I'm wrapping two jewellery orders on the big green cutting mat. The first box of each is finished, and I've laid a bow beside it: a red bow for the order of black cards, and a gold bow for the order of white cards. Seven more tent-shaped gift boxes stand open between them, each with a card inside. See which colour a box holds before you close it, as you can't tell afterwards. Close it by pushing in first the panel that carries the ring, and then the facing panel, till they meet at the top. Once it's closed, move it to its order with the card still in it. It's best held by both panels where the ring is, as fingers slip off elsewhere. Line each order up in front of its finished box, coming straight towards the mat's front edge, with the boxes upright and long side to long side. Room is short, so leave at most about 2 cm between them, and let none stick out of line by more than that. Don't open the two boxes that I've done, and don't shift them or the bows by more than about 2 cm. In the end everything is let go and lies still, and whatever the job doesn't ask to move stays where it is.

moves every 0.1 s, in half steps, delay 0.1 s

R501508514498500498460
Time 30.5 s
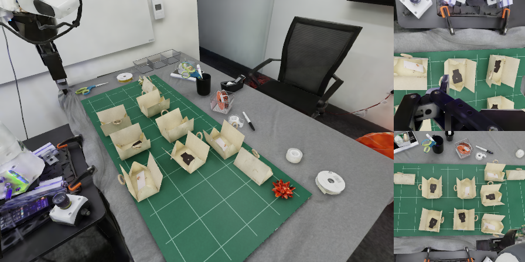C542 R406563369477596515445474579088e305489333

R503514526498500496460
R506530554496500490460
R511542580497502486460
R514560617497502482460
R513572639499504480460
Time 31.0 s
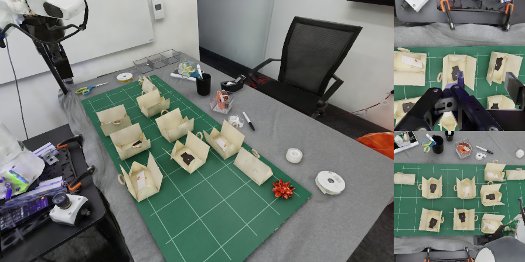C542 R407567375480597513443478579050e306488333

R514580651497504484460
R514584653496502488465
R516586655496502492474
R520586655494502494484
R522588655494502496494
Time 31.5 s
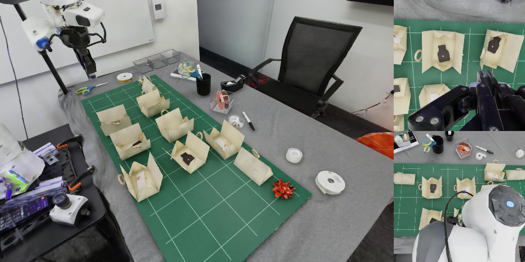C542 R408581403490599511440485579003e314484338

R524588655494502496500
R526584659494502496500
R530582661494502496500
R530582665494502498500
R532584667494502498500
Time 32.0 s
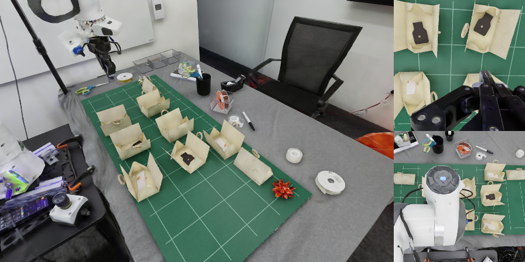C542 R410596430495600507438491578000e333479354

R532588669494502498500
R532590669494502498500
R534596667494502496500
R536598663492500494500
R534596649494500494500
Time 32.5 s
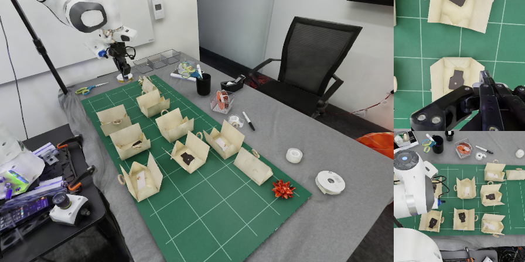C542 R412612458496600504437495578000e351483377

R533590635494500494500
R530576609496502494500
R529564589496502494500
R525546567498502494500
R524534553
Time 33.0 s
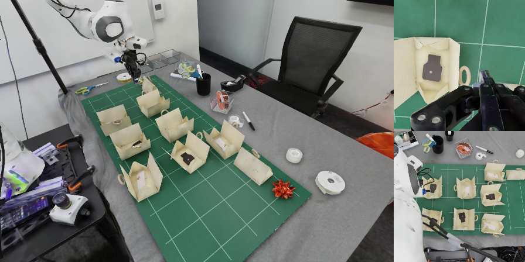C542 R414627478498600500437498577000e363493396

R521520539
R519512529
R515504521
R513502515
R512500510
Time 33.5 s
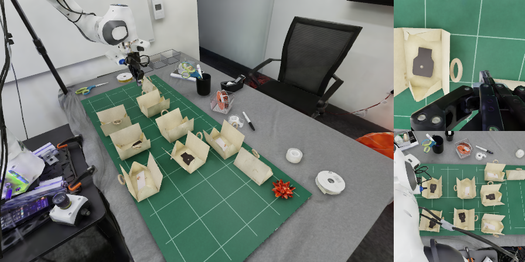C542 R416631483498600500437499577000e366497400

R512498508
R512498508
R512498508
R510500508
R506502506
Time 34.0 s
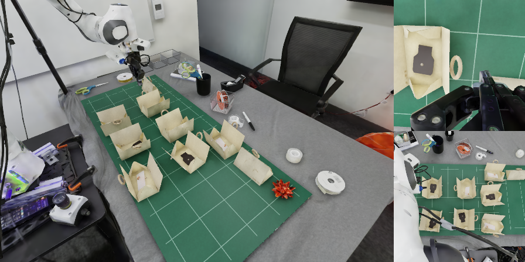C542 R416631484499600500437499578000e366498401

R504502502
hold
hold
hold
hold
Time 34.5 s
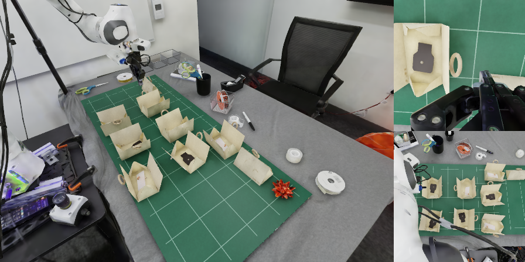C542 R417631484500600500437500578000e367498401

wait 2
R500510500
R502522502
R504540500
R504556500
R510552492
R517542485
R527520471
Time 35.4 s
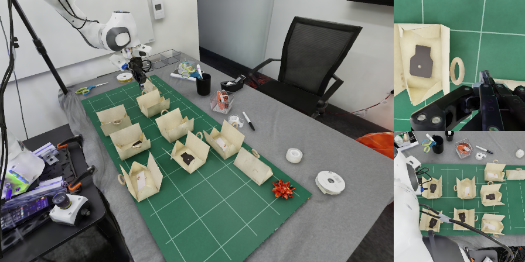C542 R418638484500600500438500578000e368501403

R536502459
R542490450
R542486442
R541486436
R535486433
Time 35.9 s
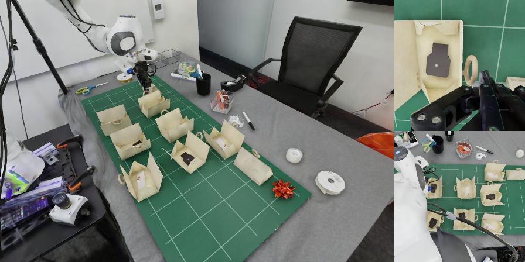C542 R426640478501600499439501579000e371502403

R531488431
R529490433
R516490449
R503490464502496504500
R491472478504496504500
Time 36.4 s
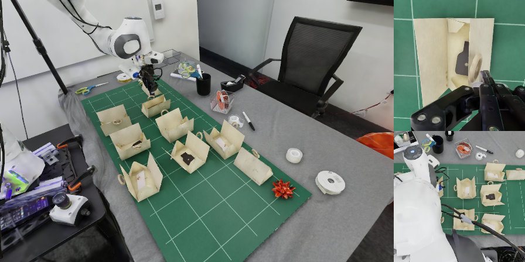C542 R434640468501600499439502579000e373501399

R487454483504496504500
R489438480504496504500
R493426472502496504500
R517436435500496506500
R540448399500496508500
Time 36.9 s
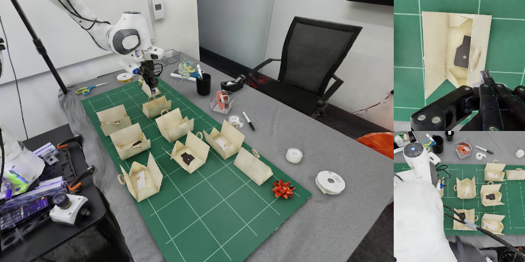C542 R436634468503600500439502579000e372498396

R561472372500496508500
R567492360500496510500
R546516388500496510500
R521534423502496508500
R495550464504496508500
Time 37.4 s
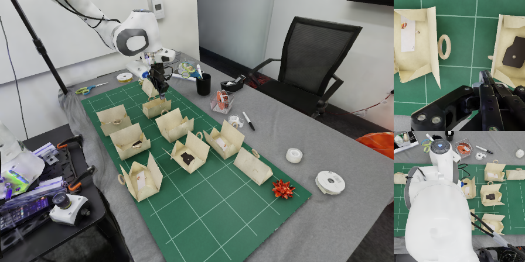C542 R451631447503600499439503579000e375496390

R484564491504496506500
R482568503504496506500
R484566509506496504500
R475548523506496504500
R467530537506496504500
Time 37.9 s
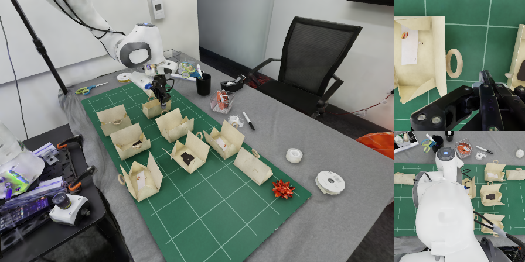C542 R450642444501600498439503579000e378499392

R456510550506498504500
R452498560506500504500
R450494562504502504500
R450496562504502504500
R450496558504502504500
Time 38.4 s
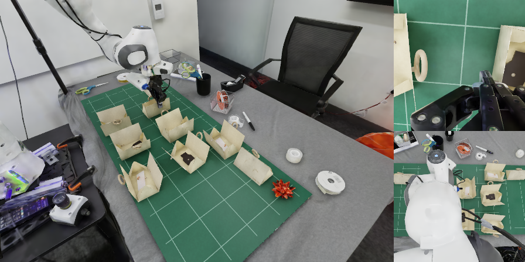C542 R444644452501600499437502577000e378501395

R450498556504504504500
R465480537504504504500
R479464521502504504500
R490440506502504504500
R490418498502502506500
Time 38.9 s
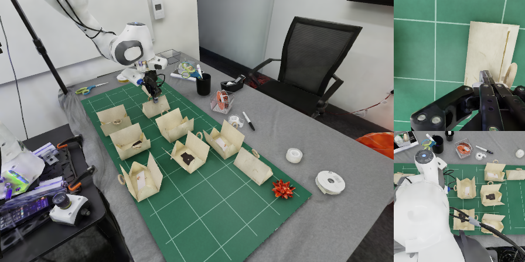C542 R438643461502600500437502577000e375500398

R480416495500502506540
R472422497500502508540
R462448503500502508540
R452470506500502508540
R450498506500502508540
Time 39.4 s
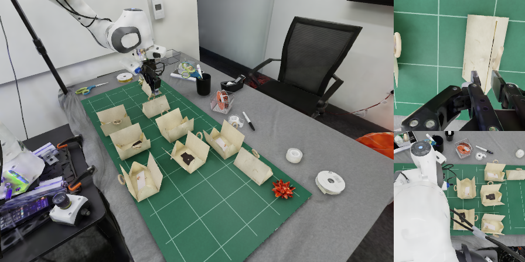C542 R439631463503600501437502578026e371496394

R450516504498502508540
R460534498498502508534
R470548497500502506525
R480556495500502506516
R486558497502502504507
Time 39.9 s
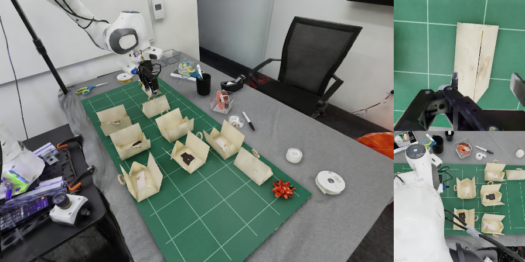C542 R434635464501600499437502577072e370497396

R488550500
R490540500
R492526502
R492516502
R494508502
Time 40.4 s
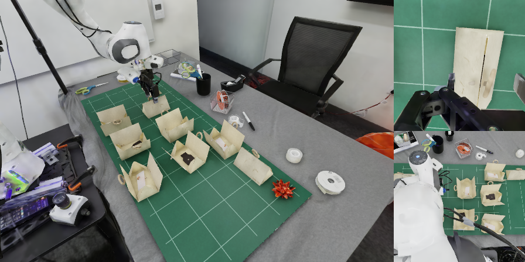C542 R433643463501600499437502577075e373500399

R494504502
R494502502
R494502502
R494502502
R494502502
R494502502
R494500502
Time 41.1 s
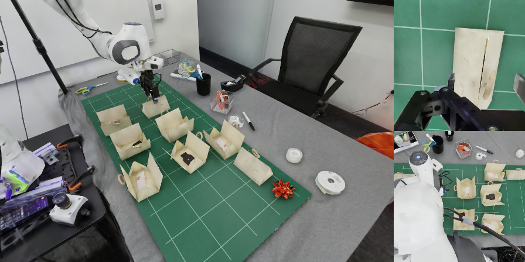C542 R433644464501600499437501578075e373501399

R496500500
hold
hold
hold
hold
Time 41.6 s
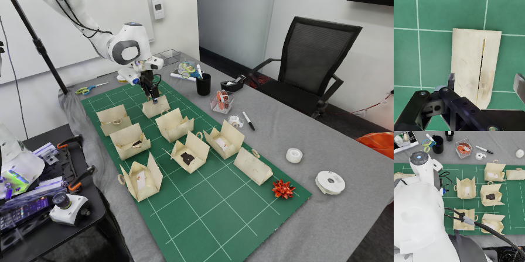C542 R432644464500600500438500579075e374501399

hold
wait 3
R500498500500498500460
R500498500500498500460
R500498500500500500460
R500500500500500500460
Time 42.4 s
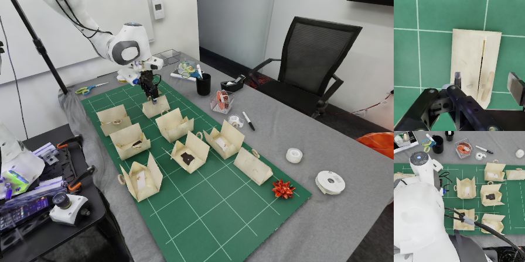C542 R432644464500600500438500578057e374501399

R500500500500500500460
R500500500500500500460
R500500500500500500468
R500500498500500500474
R500500500500500500474
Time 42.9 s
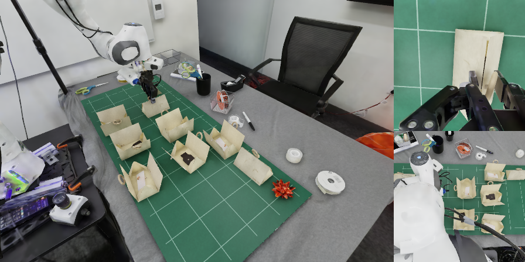C542 R432644464500600500438500578027e374501399

R500490498500500500474
R500480498
R506456490500506500490
R511434480500512502490
R521404463498522502490
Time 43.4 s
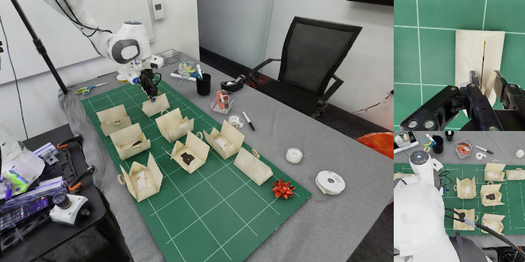C542 R433642464500600501438499579025e373499398

R528378445496530502490
R541362424496540502490
R550356406496548502490
R564380384496552504490
R575406369496554504490
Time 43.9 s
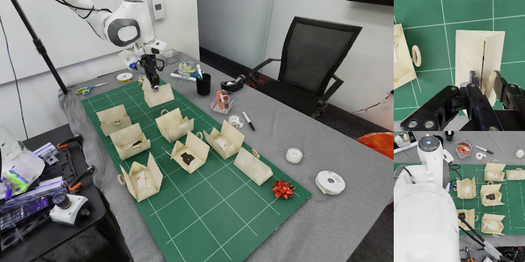C542 R443621455501600502454498589025e368492388

R583442359496556504490
R590468357496556504490
R591490359496556506490
R593500363496554506490
R599504368496554506490
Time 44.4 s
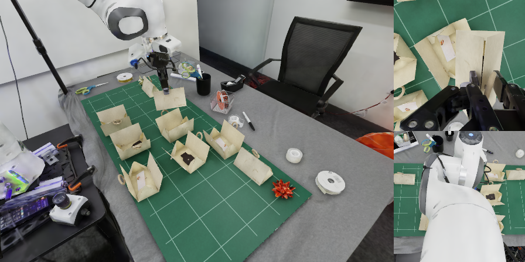C542 R461612428502600502484498599025e368488379

R607508372496554506490
R613514372496556506490
R617516374496556506490
R621518375496554506490
R623518375496554506490
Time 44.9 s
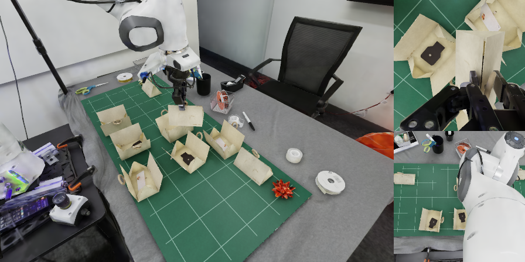C542 R480613402502600503516497599025e376492376

R623518375496554506490
R625518373496554506490
R625518373496554506490
R627520373496554508490
R627536377496554508490
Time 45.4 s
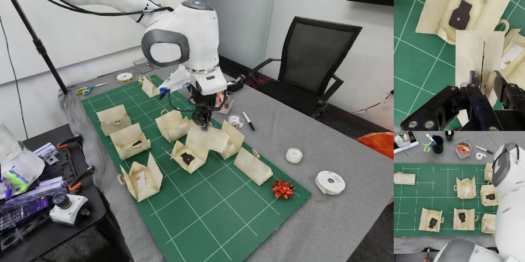C542 R500615375503600503546496589025e389501373

R627552379496554508490
R604584410496550506490
R580610441496546506490
R553616476494538506490
R536608499494530506490
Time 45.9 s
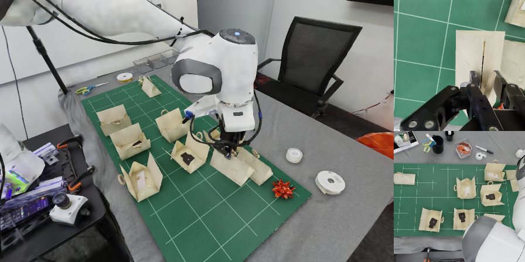C542 R516627355502600503570496571025e404517368

R534584511494520504490
R534564513496514500490
R534542513496510500490
R530530511496508500490
R526520509496506500490
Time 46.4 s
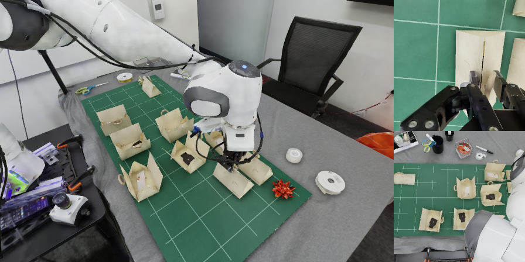C542 R519642355499600502576499565025e410529369

R522516507496506500490
R518510507498506500490
R516508505498506500490
R514508505498506500490
R514508505498506500490
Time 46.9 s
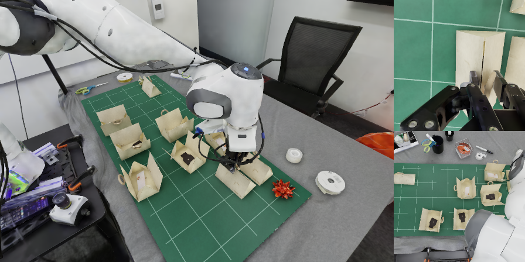C542 R521643356500600502576499565025e411531369

R512508504498506500490
R512508504498506500490
R510508504
R506508502
R502508500
R500508500
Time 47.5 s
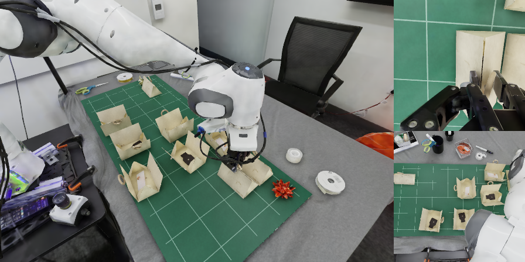C542 R522643357501600501578498563025e411532369

R498508500
R496508500
R494508500
R494508500
R494506500498498502521
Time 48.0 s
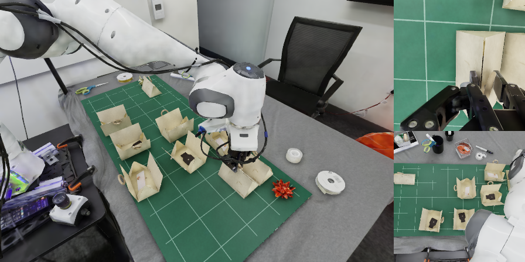C542 R523643357501600501578498562025e412533369

R494506500498498502521
R494492500498498502521
R494474500498498502513
R498434502
R496402504498502502500
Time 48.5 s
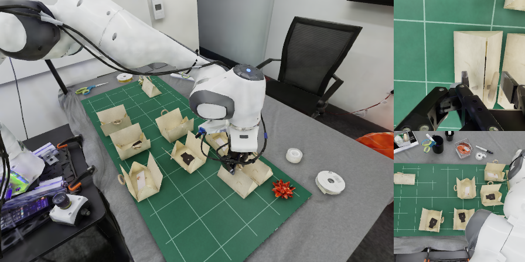C542 R523644357501600501578498562046e412533369

R500388544
R505384582498506504500
R511414625496506504460
R516448647496506504460
R522480655494508504460
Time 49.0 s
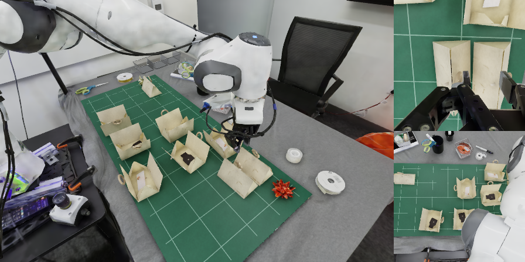C542 R527629371502600504580496560038e411532372

R530502651494508504467
R535512631492508504477
R538514608492506500487
R535508569492504498500
R544488560497502486500
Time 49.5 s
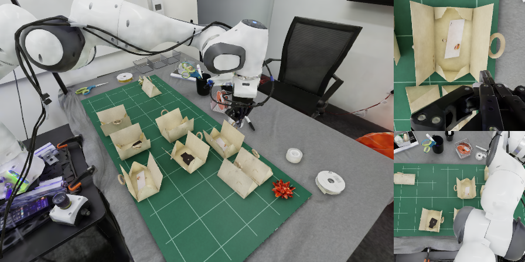C542 R528633398496600502583502555000e413547379

R542458544499500484500
R523454523498500490500
R510466502
R504478492
R500484490
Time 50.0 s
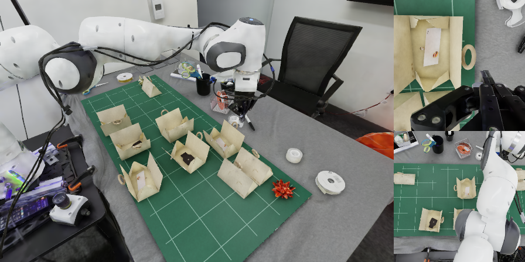C542 R534631406503600502584496554000e415560378

R498486492
R498488496
R498490498
R498494500
R498496500
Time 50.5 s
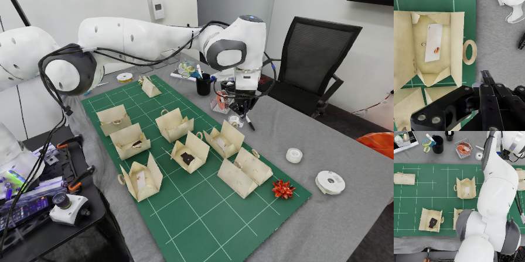C542 R534630404503600501584497555000e415560377

hold
hold
hold
hold
hold
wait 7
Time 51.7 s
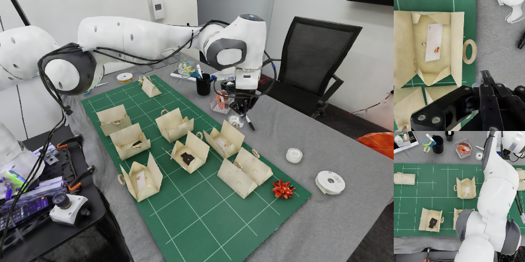C542 R534629404503600501584497555000e415560377

hold
hold
hold
hold
hold
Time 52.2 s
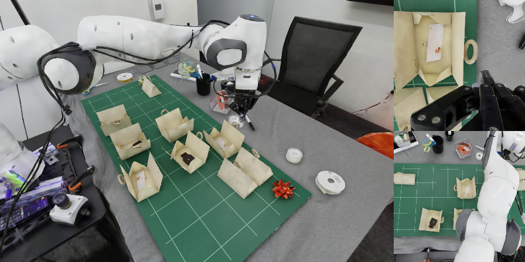C542 R534630404502600501584497554000e415559377

hold
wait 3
R512502508502498492500
R514504513505498486500
R508504512505498480500e468366549
R501504522509498466500e452334560
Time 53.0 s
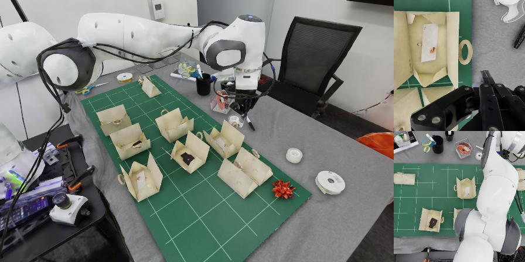C542 R536630406507600502584493554000e414556379

R491502524509498472500
R465526513506502488500
R450558486504504500500
R473548481
R493520484504500494500
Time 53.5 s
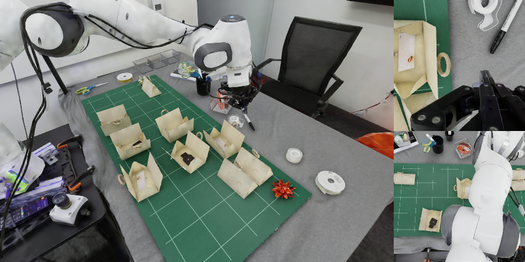C542 R537630413521598505581480555000e409539387

R502498490504500494500
R508488494504500494500
R510488498504498496500
R510490498504498494500
R510496496
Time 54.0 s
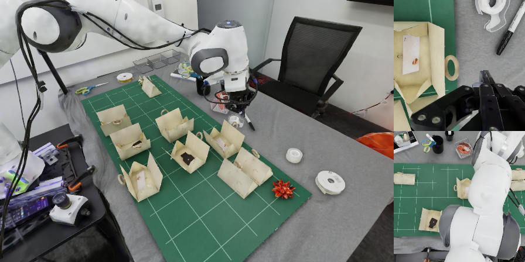C542 R536631412522597506581479554000e408537387

R508500494
R504502496
hold
hold
hold
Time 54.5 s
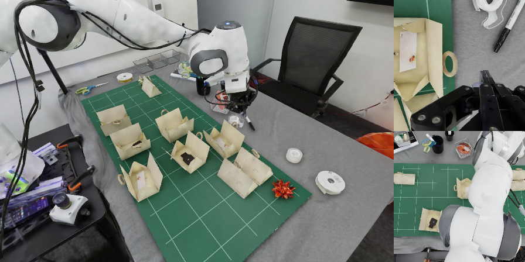C542 R537631411523597507581477554000e408536387

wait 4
R504514502
R504528502
R504546502
R504562502
R490558494498500506500
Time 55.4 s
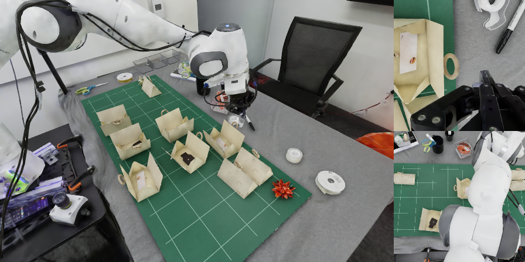C542 R536634411523597506581477554000e408537388

R479548485497500514500
R467524479495500520500
R455506470495500524500
R449492464495500526500
R445484462495500528500
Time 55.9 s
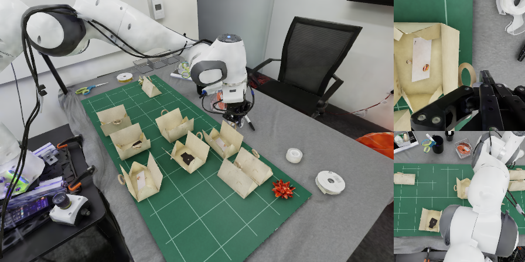C542 R531641408516599504583485554000e409539388

R440484460495500526500
R436486457493500524500
R432492455495498520500
R428494453495498516500
R439494464496498512500
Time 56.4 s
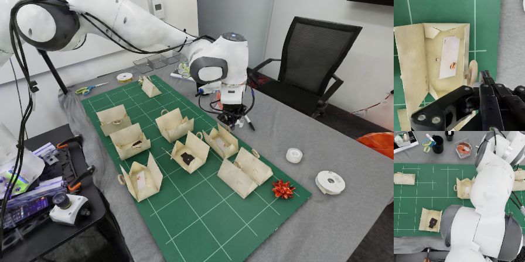C542 R523640402504600503584495554000e408535386

R455492474496498508500
R470474487496498506500
R480458493496498504500
R478442489494498502500
R473432485494498504500
